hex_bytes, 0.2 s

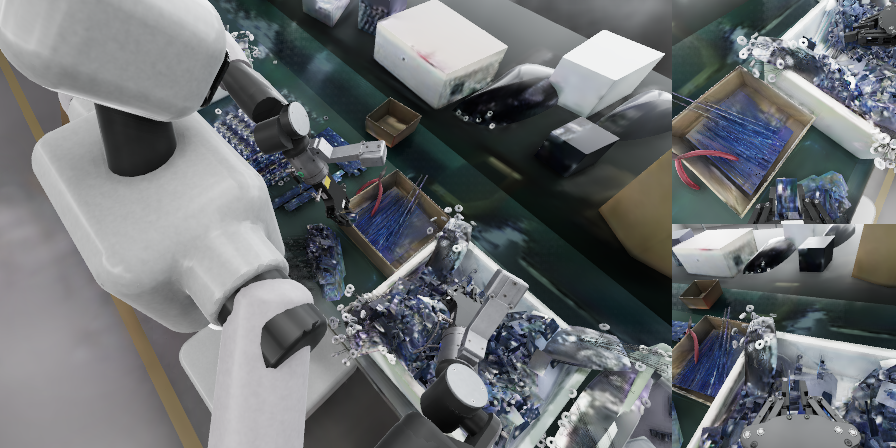R 258 644 231, 39 52 76, 84 15 -53, 13. L 27 661 413, 46 87 -17, -20 -9 -98, 26. Camera 807, 0 86 51, 100 0 0

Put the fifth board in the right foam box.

7748868187987B5806FFF74A83080680872B886FFF
